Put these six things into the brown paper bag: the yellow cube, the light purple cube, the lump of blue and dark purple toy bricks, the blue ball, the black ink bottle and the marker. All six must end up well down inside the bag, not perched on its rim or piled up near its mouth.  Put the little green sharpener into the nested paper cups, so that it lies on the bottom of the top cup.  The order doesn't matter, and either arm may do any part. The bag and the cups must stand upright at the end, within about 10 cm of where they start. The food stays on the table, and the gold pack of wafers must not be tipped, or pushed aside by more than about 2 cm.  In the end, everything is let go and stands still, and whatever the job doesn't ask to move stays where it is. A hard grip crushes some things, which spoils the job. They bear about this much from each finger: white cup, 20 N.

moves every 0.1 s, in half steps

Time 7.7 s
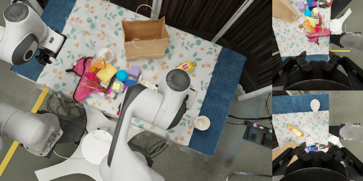C580 R529741283499600498458498409085e482655176 L415739334499600499458499409085e367655226

R504492499 L511502496500500500466
R509484498 L520504492500500500466
R535476489 L551510480500500502466
R561472480 L580518468502498502481
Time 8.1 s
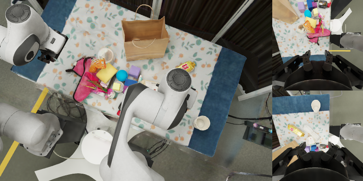C580 R531739284499600500458500409085e482655176 L417739333498600500457499410053e367655226

R597478467 L619534452503496505500
R623486459 L645550443502494509500
R636500455 L656572437501492513500
R642510459496498501500 L661590436501490515500
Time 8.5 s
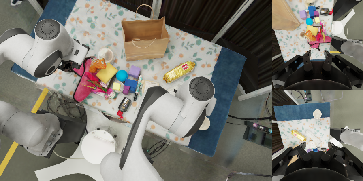C580 R547736278500600502458502409085e482655177 L437743324494600505459502409051e370654228

R643520463 L658606440501488516500
R644526469 L657614443501488516500
R641528473494498499500 L652620449499488516500
R636530474494498499500 L649626454497488516500
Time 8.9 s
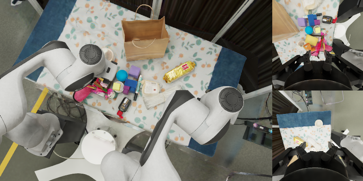C580 R566738272500600503458503409085e487652183 L459758314487599509464503407051e381650240

R619528478494498499500 L628628464497490514500
R604524481494498501500 L614628473496492511500
R579520486492498500500 L585618485494494509500
R559516490492498498500 L560606494495496505500
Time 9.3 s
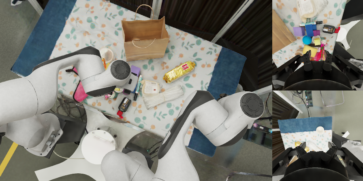C580 R579741269499600503457502410085e492650189 L474775308482598509466502406051e395648258

R540512494494498499500 L536580504495496503500
R528510496494498499500 L519560506
R519508496 L510534508
R515508495 L507516508
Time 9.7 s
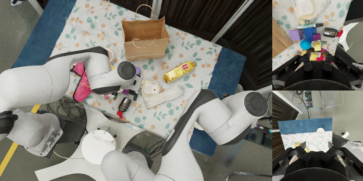C580 R581741270499600502457502410085e494649192 L477783308481598506467499406051e401650268

R515508495 L505508505
R515508495 L505506505
R513508495 L503506505
R511508496 L503506505
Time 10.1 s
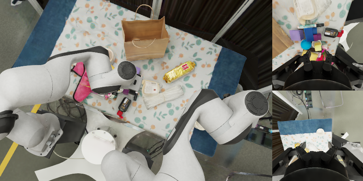C580 R582742269500600501458500409085e494649192 L477783309481598507467500406051e402650268

R507504497 L503508503
R504502501 L504508501
L502508500
L502506500
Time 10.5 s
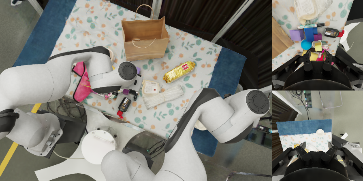C580 R583742269500600499458499409085e495648194 L477784309480598507467500405051e402650269

hold
hold
hold
hold
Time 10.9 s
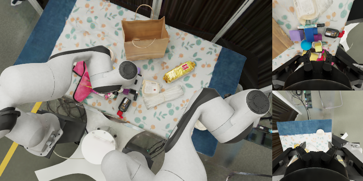C580 R583742269500600500458499409085e495648194 L478784309480598506468500405051e403650270

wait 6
R496498499 L498506500500496500500
R496498499 L498514498500490500500
R496498499 L496528499500476500500
R496498499 L495542497500466500500
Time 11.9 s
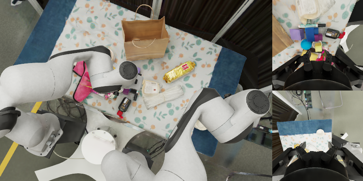C580 R583742269500600500458499409085e495648194 L477785309480598506474501403051e403651271

R496498499 L492556498498470500500
R496498499 L492566500496478499500
L490562500496486499500
L488554499496492499500
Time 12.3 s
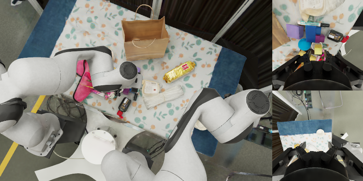C580 R583742269500600500458500409085e495648194 L477791309479598504484501401051e405652275

L490536498
R496502499 L492522498
R496502499 L494510499
R496502499 L494506499
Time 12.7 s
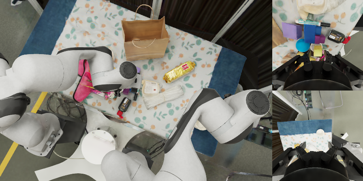C580 R583742269500600500458500409085e495649193 L476795309479598503486500401051e407653279

L494506499
L494506499
L494506499
L494504499
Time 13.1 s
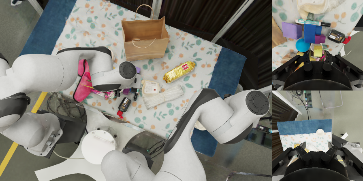C580 R583742269500600500458500409085e495649193 L476795309480598503486500401051e407653279

L496502499
hold
hold
hold
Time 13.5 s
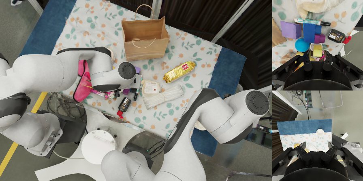C580 R583742269500600500458500409085e495649193 L476796309480598503486500401051e407653279

hold
hold
hold
L500498500500500500460
L500498500500500500460
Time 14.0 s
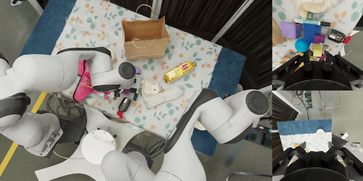C580 R583742269500600500458500409085e495649193 L476796309480598503486500401043e407653279

L500496500500500500460
L500496500500500500464
L500496500500500500470
L500496500500500500470
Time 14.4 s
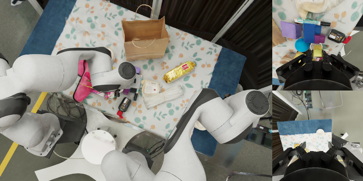C580 R583742269500600500458500409085e495649193 L476796309480598503486500401030e407653278

L502488500500500500470
L504478501
L510450500
L515424497
L522384501496514501490
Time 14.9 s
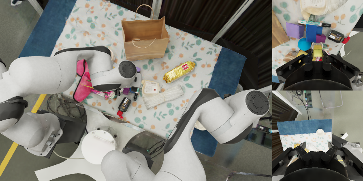C580 R583742269500600500458500409085e495649193 L477791310480598503487501401030e405652275

L527352506494528499490
L531330517493544496490
L531320527491556494490
L533322536487568493490
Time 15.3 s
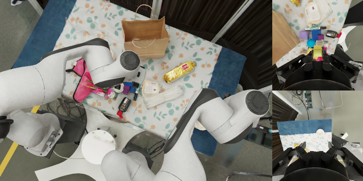C580 R583742269500600500458500409085e495649193 L481770313482598506470500405030e399649264

L533330546483574494490
L535340557478580495490
L541350566477584495490
L549364578474586497490
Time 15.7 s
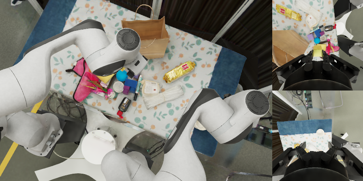C580 R583742269500600500458500409085e495649193 L486741324488599508431498427029e394648259

L555372587474586499490
L564394604471584502490
L574416624472582504490
L578460643474572505490
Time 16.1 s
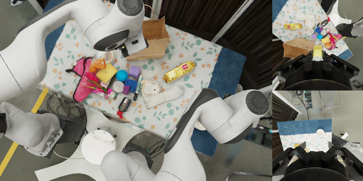C580 R583742269500600500458500409085e495649193 L491721338490599506408493462029e398649267

L580498654476564507490
L574544643478548506490
L568574625480536506490
L552584593485522503490
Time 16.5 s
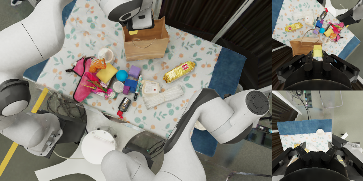C580 R583742269500600500458500409085e495649193 L499725358489599502402489484029e408656286

L540580564489514502490
L527558536491510502490
L520538521496508501490
L514518511498508500490
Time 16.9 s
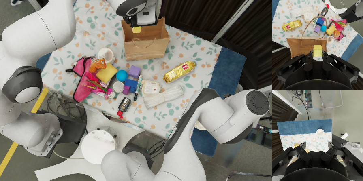C580 R583742269500600500458500409085e495649193 L502734363487599499402487486029e413662294

L510506508498508500490
L509504508498506500490
L506504509498506500490
L506506509498506500490
